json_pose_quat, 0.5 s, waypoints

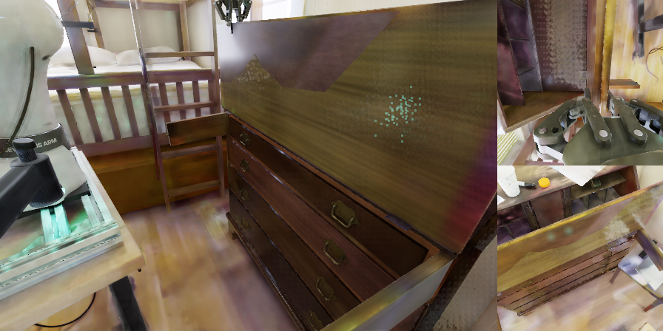R 648 119 316, 7 -1 -100, -97 24 -7, 28. Camera 35 -673 296, 57 67 -47, 76 -65 0
{"arm": {"position": [0.648, 0.119, 0.316], "rotation": [0.026, -0.616, 0.787, -0.024], "gripper": 0.028}}

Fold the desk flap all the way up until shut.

{"arm": {"position": [0.706, 0.102, 0.296], "rotation": [0.027, -0.619, 0.785, -0.005], "gripper": 0.040}}
